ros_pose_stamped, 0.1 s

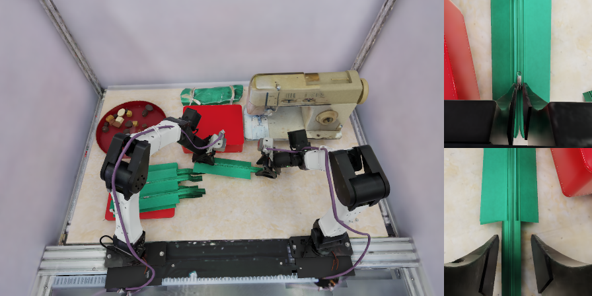R 290 -132 30, 16 86 -48, 98 -19 -1, 42. L 322 42 40, -18 -70 -69, -98 21 4, 8. Camera -168 6 954, 51 0 -86, -4 -100 -2
right_pose: {position: {x: 0.2896, y: -0.1318, z: 0.0303}, orientation: {x: -0.665, y: -0.544, z: -0.392, w: 0.330}}
right_gripper: {position: 0.0423}
left_pose: {position: {x: 0.3216, y: 0.0417, z: 0.0403}, orientation: {x: 0.584, y: -0.711, z: 0.232, w: 0.315}}
left_gripper: {position: 0.0079}

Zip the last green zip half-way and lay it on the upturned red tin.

right_pose: {position: {x: 0.2896, y: -0.1318, z: 0.0303}, orientation: {x: -0.664, y: -0.544, z: -0.392, w: 0.330}}
right_gripper: {position: 0.0420}
left_pose: {position: {x: 0.3217, y: 0.0403, z: 0.0397}, orientation: {x: 0.582, y: -0.711, z: 0.236, w: 0.317}}
left_gripper: {position: 0.0000}
